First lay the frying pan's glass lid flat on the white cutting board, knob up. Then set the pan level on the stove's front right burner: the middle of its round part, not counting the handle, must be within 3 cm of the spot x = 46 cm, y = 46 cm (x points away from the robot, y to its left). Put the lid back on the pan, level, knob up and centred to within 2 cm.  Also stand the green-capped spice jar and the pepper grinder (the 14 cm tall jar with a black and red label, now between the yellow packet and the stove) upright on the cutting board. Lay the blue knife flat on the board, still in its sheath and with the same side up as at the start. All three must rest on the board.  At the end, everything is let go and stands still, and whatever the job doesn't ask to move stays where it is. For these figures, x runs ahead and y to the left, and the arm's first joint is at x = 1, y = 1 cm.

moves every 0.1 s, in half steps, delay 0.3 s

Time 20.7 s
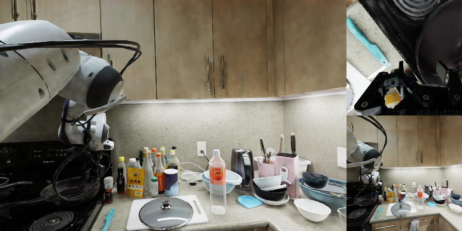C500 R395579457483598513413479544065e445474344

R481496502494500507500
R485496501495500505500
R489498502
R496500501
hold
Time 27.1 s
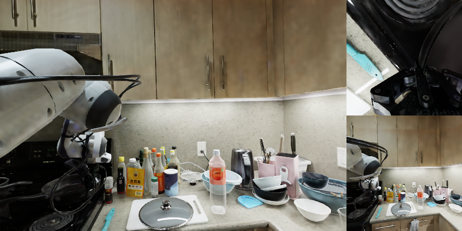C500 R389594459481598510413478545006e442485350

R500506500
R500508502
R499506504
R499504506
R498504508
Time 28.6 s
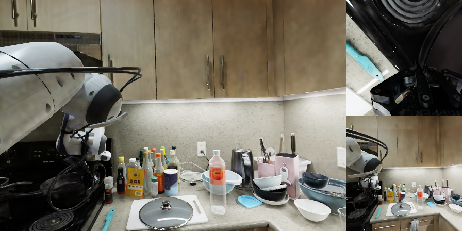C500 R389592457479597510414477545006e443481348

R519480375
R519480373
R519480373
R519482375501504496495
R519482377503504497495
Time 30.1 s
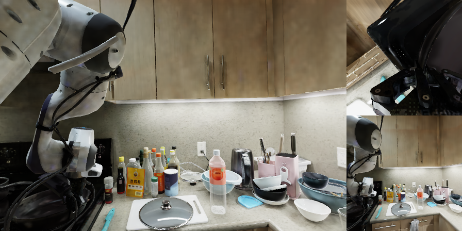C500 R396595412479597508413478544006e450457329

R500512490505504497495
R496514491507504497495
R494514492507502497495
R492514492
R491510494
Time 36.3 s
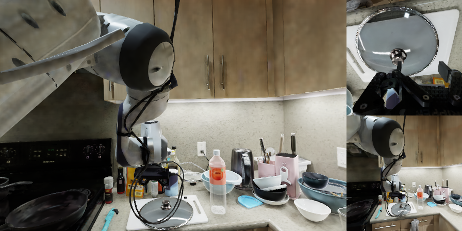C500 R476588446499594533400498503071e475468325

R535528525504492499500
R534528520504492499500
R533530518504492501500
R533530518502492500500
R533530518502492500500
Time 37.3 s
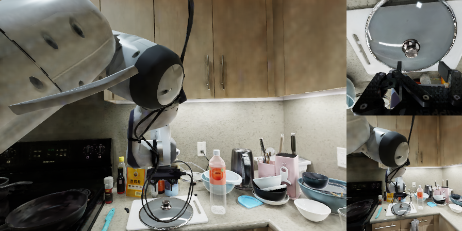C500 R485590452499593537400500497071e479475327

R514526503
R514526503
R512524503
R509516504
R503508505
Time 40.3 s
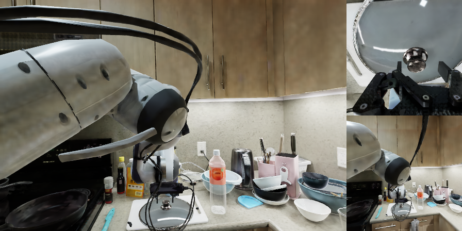C500 R486607458497593536400499495071e481490334

R503520515
R503516513
R503514513
R503514513
R502512511
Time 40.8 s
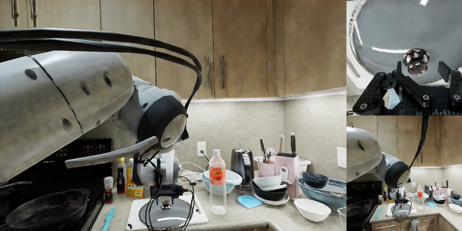C500 R486610459497593537400499495071e481493335

R500510508
R501504504
hold
hold
hold
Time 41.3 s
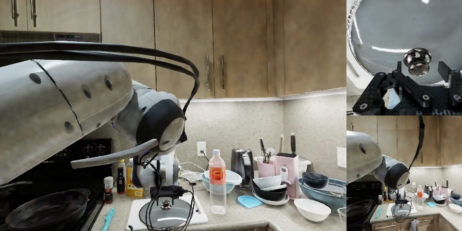C500 R486611460498593537400500495071e480494337

hold
R499500496
R499500496
R499500496
R499500496
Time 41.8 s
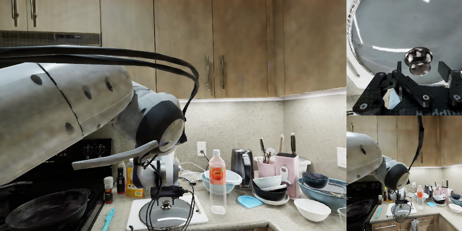C500 R486611461498593537400500495071e480495337

R499500496
R499498496500500500460
R499498496500500500460
R499500496500500500460
R499500496500500500460
R497500495500500500460
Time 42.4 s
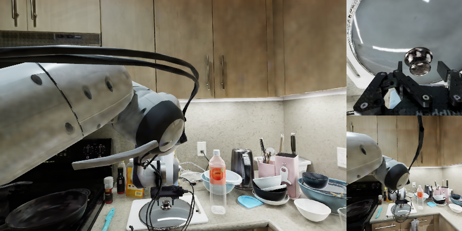C500 R487611461498593537400500496063e480495337

R497498495500500500460
R497498495500500500460
R497500495498500501460
R497488495
R497476495
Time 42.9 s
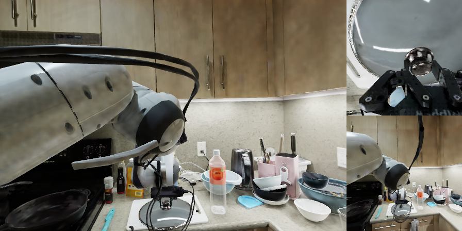C500 R487611461499593538400500496047e480495337

R497460495
R499446498
R500446500
R501448504
R501456504
R501462506
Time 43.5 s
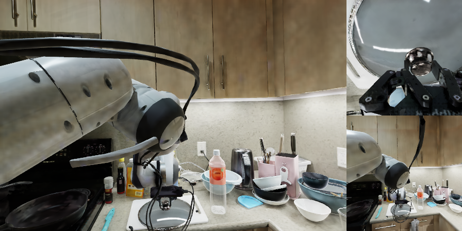C500 R486611460498593537400500495047e480494336

R501466506
R501466506
R503468507
R503476505
R501488502
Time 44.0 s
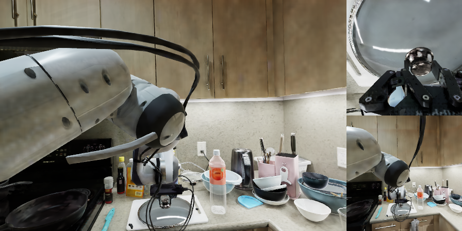C500 R486608459498593537400500495047e480492336

hold
R498506500
R498508500
R500506502
R501504502
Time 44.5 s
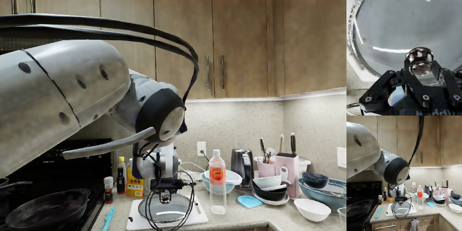C500 R486604460498593537400500497047e480490335

R503502505
R503502505
R501502504
R501502504
R501502504
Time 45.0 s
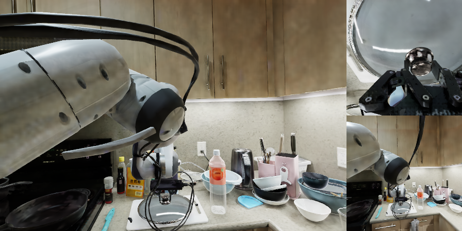C500 R486604460498593536400500496047e480489335

R497478503502498499490
R493452503
R474432496502490500490
R458418488500484500490
R438420473498478500490
R427428462497474497490
R420436455497472497490
R419442450495472497490
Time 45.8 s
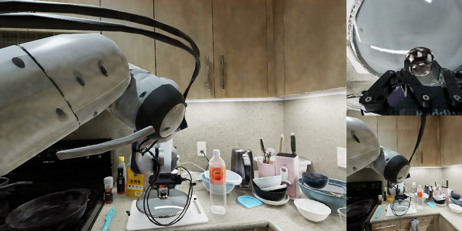C500 R483597462495592539400499490047e480487333

R421444451495472497490
R425442452495470497490
R427442454497470497490
R427440454497470495490
R426444456497472495490
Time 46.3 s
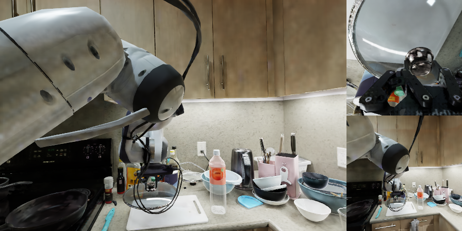C500 R467587458488592537404499473047e480478329

R426446456497472495490
R424450457499472496490
R424452457499470496490
R423458459499470496490
R423464459499472496490
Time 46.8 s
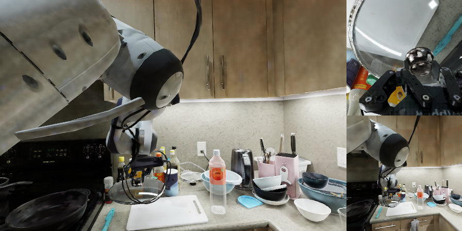C500 R451578453481592534411499454047e479472325

R421470461499472496490
R420474463499472496490
R420478465499472496490
R421480467501472496490
R421482469501472496490
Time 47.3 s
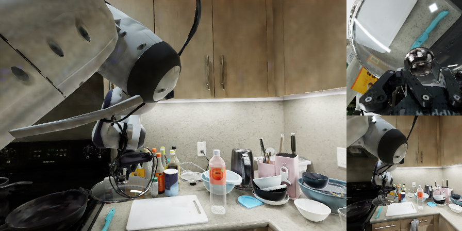C500 R434574447475592529422498437047e478469323

R420484471501472496490
R418484475501472496490
R415484478501472496490
R414486480503472497490
R414486482503474497490
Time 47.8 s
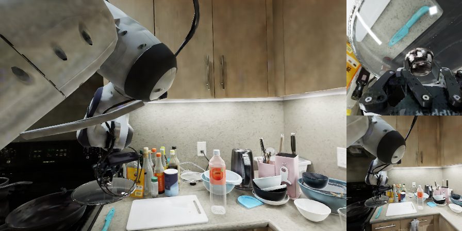C500 R418573440470592523436498423047e476468324

R414488482502476499490
R413488484502480499490
R413488486502484499490
R413488486502486499490
R413488486504492499490
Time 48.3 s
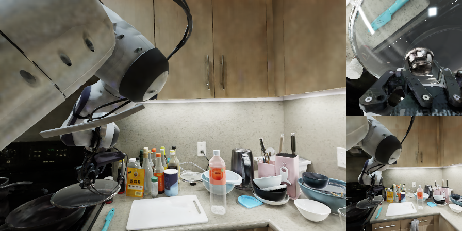C500 R401572434467593517450498413047e473468326

R412488488504496499490
R412488488
R410486489505504497490
R436484499507506497490
R446492504507508497490
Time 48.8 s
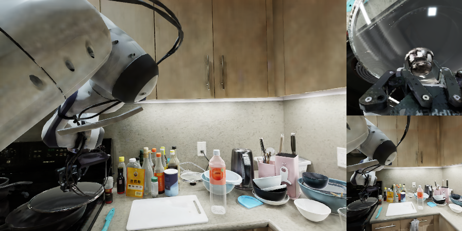C500 R383573428465593513459497409047e468468330

R457500506509508498490
R469502511509508496490
R478512513509508496490
R486516515509508498490
R493518519509508498490
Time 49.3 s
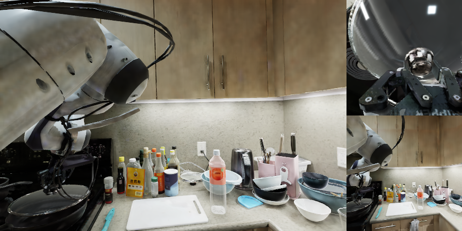C500 R370574424464593511460496408047e463468333

R495512519509508498490
R495508519508508500490
R493506519506506499490
R494506517506506499490
R492508519506506501490
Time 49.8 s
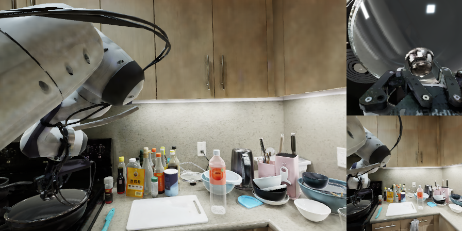C500 R368579423466593512460497408047e460469335

R492510519508506502490
R491506521508506502490
R491502521508506502490
R492498519506508501490
R492498519506508501490
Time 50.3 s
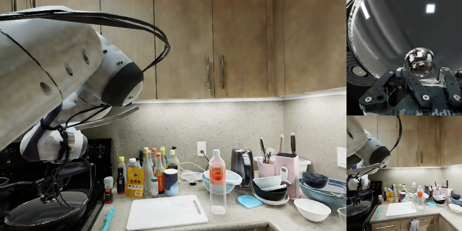C500 R369581423466593512460497408047e459470336

R492498519506508501490
R492498517506506501490
R492496517504506501490
R493496513
R495496511
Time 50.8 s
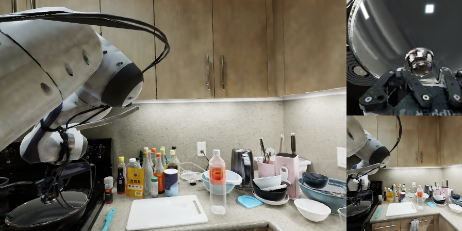C500 R368582424466593514459499409047e459470337

R498496510
R498496508
R501496504
R501496502
hold
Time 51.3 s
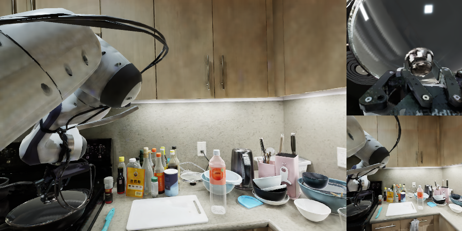C500 R367582425466593515457499410047e458470337

R501502496
R501502494
R501502494
R501500494
R501500494
R501500496
R501500496
R501500496500498500516
R501500496500498500516
R501500496500498500516
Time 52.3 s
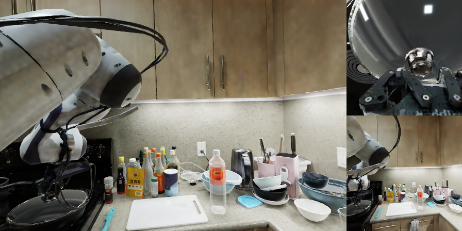C500 R367581426466593516457500410047e458470337

R503502495500498500509
R508508494
R510510494
R517488490
R522464485
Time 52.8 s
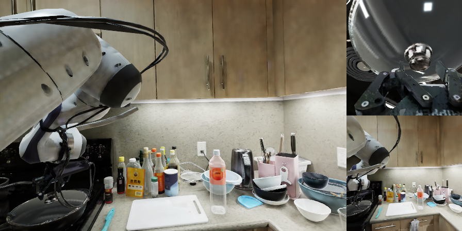C500 R367580426466592517457500410063e459470337

R542448487497508497500
R560442487493518494500
R581460494488530491500
R591480499484542488500
R594496503483548486500
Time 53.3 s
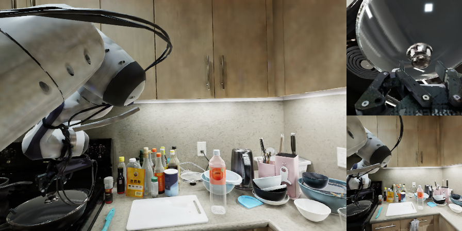C500 R370576427465592517456500410062e461469335

R593504507483552486500
R594506512483554486500
R595506516483556486500
R596502520483556486500
R595500524485556486500
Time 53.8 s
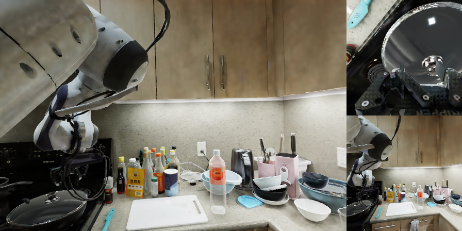C500 R386573429473595518436497423062e463463329

R591500525484556488500
R588500527484556488500
R586504526482554488500
R584510526482554488500
R574524526484552488500
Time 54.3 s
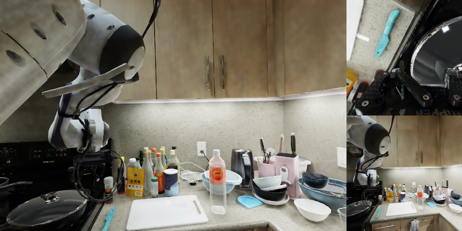C500 R405576432485597516415495447062e461460327

R566540524484552490500
R545560519485544492500
R527578515487536495500
R506588512490524498500
R494586509492516498500
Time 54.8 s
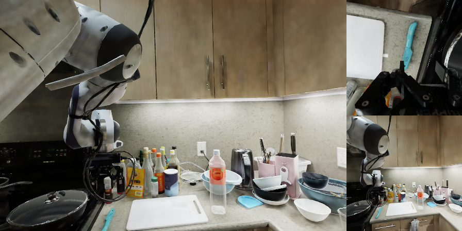C500 R421580437496599512403499475062e459462330

R487578511496512499500
R487554513498508500500
R486546515500506500500
R489540514
R489538514
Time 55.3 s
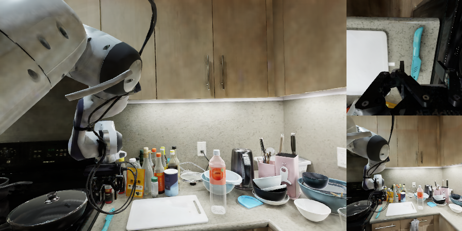C500 R424592436499600507401500486062e458467335

R487538511
R487536511
R487536511
R487536511
R487534511
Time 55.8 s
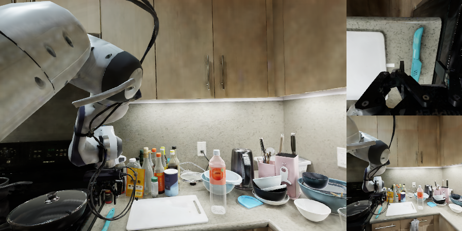C500 R423597437499600506401500487062e458470338

R489528512
R491522510
R491518510
R491516510
R491516510
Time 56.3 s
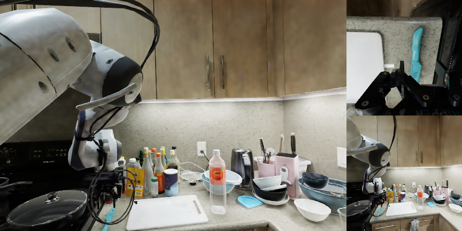C500 R422601437499600506401500487062e457472339

R491516510
R492516508
R495512505
R497506503
hold
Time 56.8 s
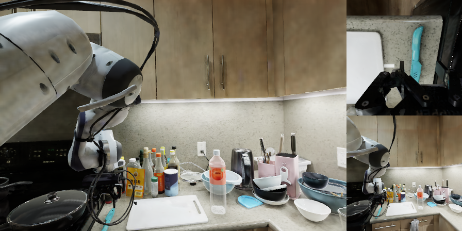C500 R422602437499600507401500488062e457473340

hold
R502496499
hold
R501498496
R501498496
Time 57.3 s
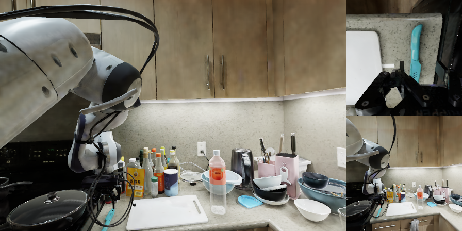C500 R421603438499600507401500489062e457474341

R501498496
R501498496
R501498496
R501498496
R503520497500500500490
R503540497500500500490
R502558499500502500493
R498568500
R495564503
R494546509
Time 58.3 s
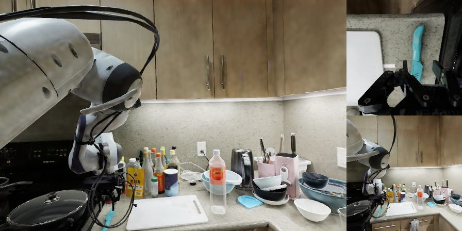C500 R422605438500600507401501489052e457475341

R495536513
R496530516
R497530514
R497530512
R497530512
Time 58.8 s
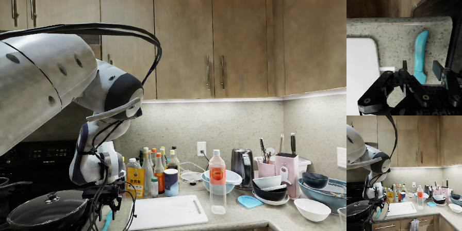C500 R423614437500600506401500489053e457480344

R497530512
R497528512
R495524511
R495518511
R495514511
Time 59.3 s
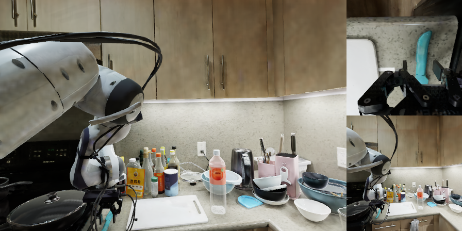C500 R423618437500600506401500489053e457482345

R495510511
R495508511
R496508509
R497506505
R499504504
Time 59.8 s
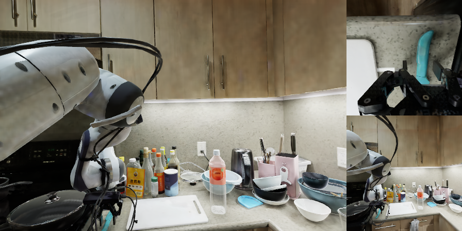C500 R423619437500600507401500489053e457484346

hold
hold
hold
hold
hold
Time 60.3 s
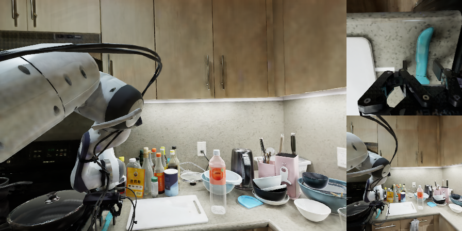C500 R422620439499600507401500490053e456485346

R500498498500500500460
R500498498500500500460
R500498498500500500460
R501498496500500500461
R501500494498500500470
R504502493498500500479
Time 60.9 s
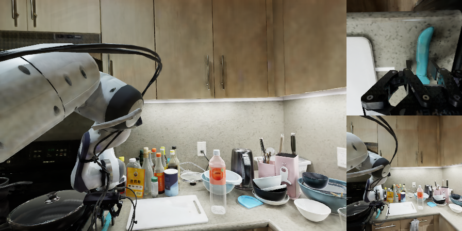C500 R422620439499600507401500490035e456485346

R504502493498500500479
R504502493498500500479
R504502493
R504502493
R504502493
R504502493
R504502493
R504502493
R504502493
R503502495
R501502494
R501502494
R505480495
R511460496
R524440502
R528420513
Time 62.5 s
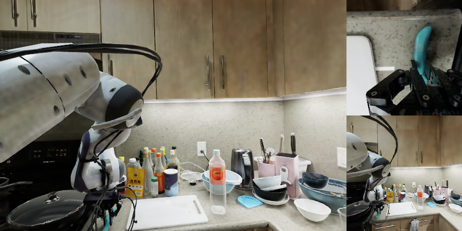C500 R422620439499600507401500490021e456485346

R539420526501494502490
R548430532501494502490
R555450538501492504490
R555464546501492504490
R555474554503494505490
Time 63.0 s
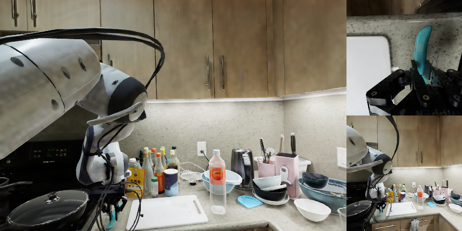C500 R430614439501600506400502491021e459482344

R554480560503494507490
R553486564503494507490
R554492568502494509490
R531494559504494509490
R524506557504494509490
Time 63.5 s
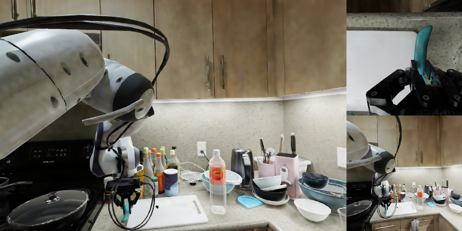C500 R445609442503600505401503488021e464481341

R517514551504496507490
R515518551504496507490
R507510547504496507490
R503514542504496507490
R498514536503498505490
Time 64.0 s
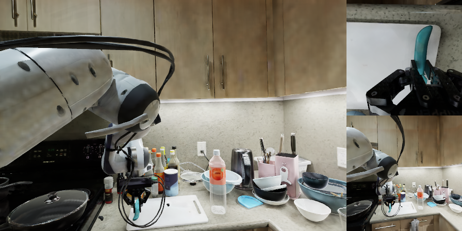C500 R454611447502600505401502486021e467486342

R494514534503498505490
R494514534
R494512536505496503490
R494512536506496501490
R493510537506496501490
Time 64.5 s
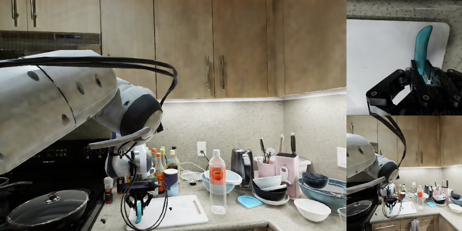C500 R456616448500600505401501486021e468490343

R493508537506498501490
R493504537506498501490
R494502536506498501490
R494502536506496501490
R494502534506496501490
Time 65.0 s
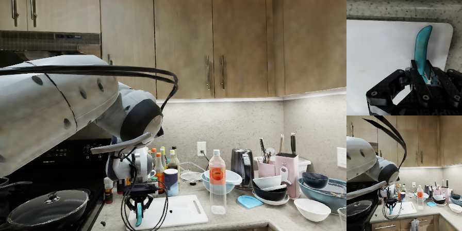C500 R456618448499600504401500486021e468493344

R494502534506496501490
R493502529
R495502523
R497502514
R498502508
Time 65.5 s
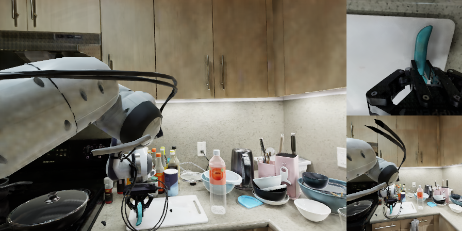C500 R456618450500600505401500485021e467494345

hold
hold
hold
hold
hold
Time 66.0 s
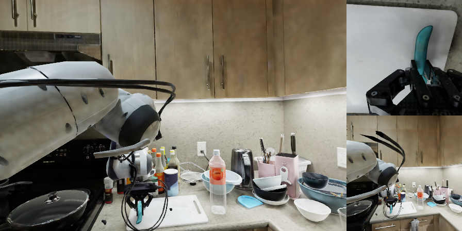C500 R456618453499600506401500484021e466495346

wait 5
R499502498500500500540
R499502498500500500540
R499502498500500500540
R500500500500500500534
R500500500500500500525
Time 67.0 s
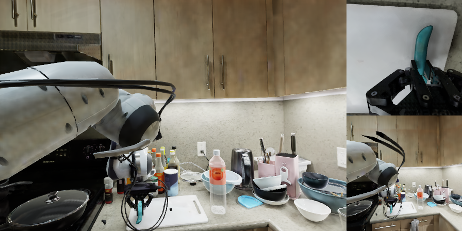C500 R456618453499600507401500484026e466495346

R500498500500500500515
R500494500500500500506
R501480502
R500482500
R500482500
